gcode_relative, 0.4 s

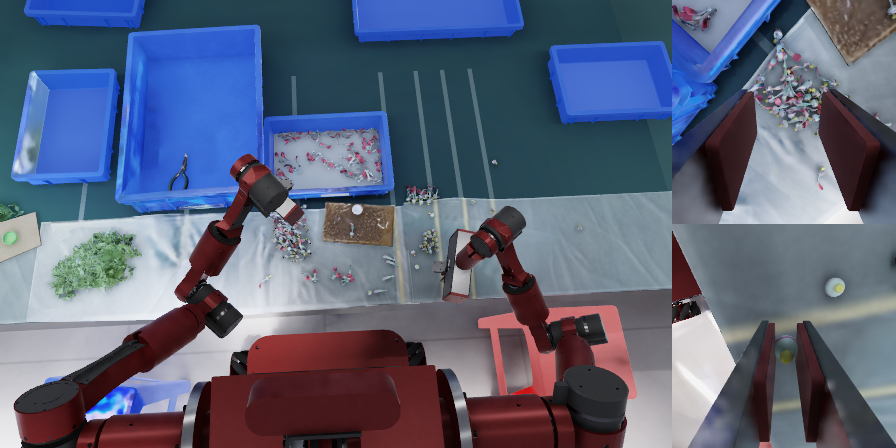R 334 -316 50, 0 5 -100, 97 -24 -1, 11. L 504 94 168, 12 -15 -98, -72 -70 1, 32. Camera 53 -10 1284, 34 -2 -94, -5 -100 1

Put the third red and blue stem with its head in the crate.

T1 G91 G1 X14.1 Y13.5 Z47.1 A20.3 B-3.3 C3.1 S0.0
T2 G91 G1 X-62.1 Y-89.2 Z-34.2 A-1.0 B-1.1 C-11.4 S31.6
